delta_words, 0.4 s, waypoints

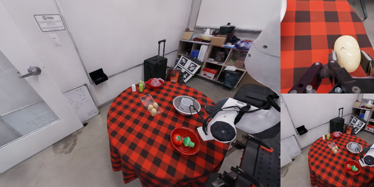R 439 581 363, 50 71 49, 77 -11 -62, 43. Camera 642, -3 63 78, 100 5 0

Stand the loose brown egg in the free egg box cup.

R left 73 up 70 away 29 tipnear 5 cw 17 tipleft 20 close 40
